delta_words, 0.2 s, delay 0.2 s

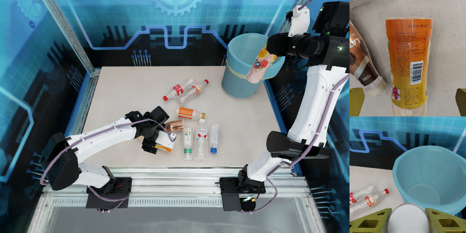R 347 380 518, -11 51 85, 99 -1 14, 29. L -84 746 307, 18 97 15, -30 19 -93, 87. Camera 852, 0 86 50, 100 1 0

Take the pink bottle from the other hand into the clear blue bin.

R right 11 up 62 away 51 tipaway 19 cw 3 tipright 2 close 29 L right 1 down 38 away 16 tipnear 3 ccw 1 tipleft 4 close 1
